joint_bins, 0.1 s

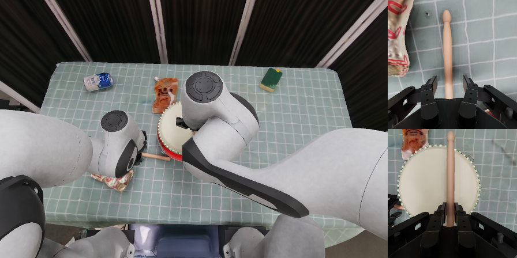R joints 69 -22 -43 -152 -29 140 5, 387 -56 200, 14 2 -99, -2 -100 -3, 14. L joints -20 6 4 -163 -4 169 -136, 346 160 23, 0 0 -100, 98 -19 0, 47. Camera 128 -42 855, 36 -1 -93, 0 -100 1

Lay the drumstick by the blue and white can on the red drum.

130 131 125 128 129 132 124 0 128 128 128 128 128 128 128 141
